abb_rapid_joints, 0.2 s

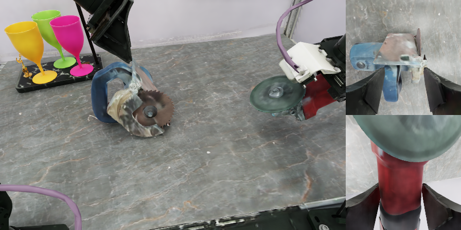R joints 6 61 52 -65 -4 -98, 222 -303 156, 28 11 -95, 92 24 30, 62. L joints -21 98 94 -66 38 55, 315 99 217, 3 -67 -74, -99 -11 6, 63. Camera -144 24 441, 73 -2 -68, -6 -100 -4
T_ROB_R: MoveAbsJ [5.8,60.6,52.3,-64.9,-4.4,-97.7], vmax, fine, tool0;
T_ROB_R: g_MoveTo 61.7;
T_ROB_L: MoveAbsJ [-21.4,98.2,93.7,-65.9,37.7,55.1], vmax, fine, tool0;
T_ROB_L: g_MoveTo 62.9;

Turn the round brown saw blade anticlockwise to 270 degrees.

T_ROB_R: MoveAbsJ [6.4,62.1,51.8,-63.8,-6.9,-98.9], vmax, fine, tool0;
T_ROB_R: g_MoveTo 20.9;
T_ROB_L: MoveAbsJ [-29.9,103.3,102.2,-70.3,29.4,41.8], vmax, fine, tool0;
T_ROB_L: g_MoveTo 62.0;
